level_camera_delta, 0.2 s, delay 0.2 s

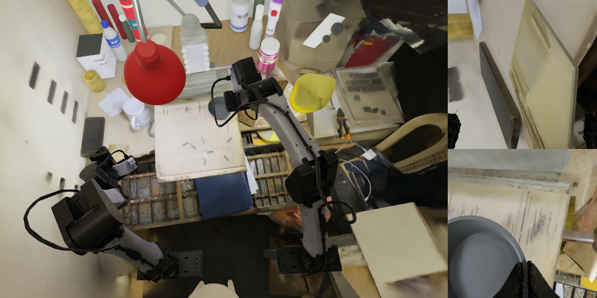R 28 678 470, -31 84 44, 93 18 31, 6. L -442 815 315, -37 44 82, 18 90 -40, 93. Camera 842, 0 92 40, 100 0 0

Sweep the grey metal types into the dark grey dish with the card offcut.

R502498499501501500494 L501500500500501499501
